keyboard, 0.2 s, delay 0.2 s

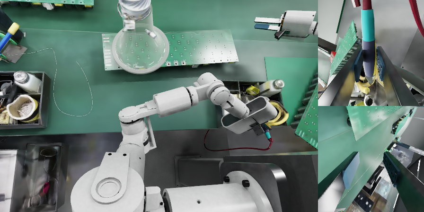R 519 637 549, -77 49 40, -57 -82 -8, 40. L 519 688 111, 82 54 -21, -58 74 -35, 20. Camera 809, 14 96 26, 99 -15 0

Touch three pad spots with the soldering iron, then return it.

R> x1 L> d1 f1 w1 x20
